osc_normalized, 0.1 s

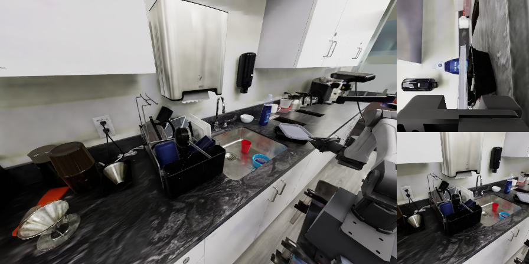R 274 -463 219, 91 -41 -2, -1 2 -100, 14. Camera 84 463 620, 75 -47 -47, -53 -84 -1

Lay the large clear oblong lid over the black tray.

[-0.003, 0.001, -0.011, 0.000, 0.000, 0.000, 1.00]
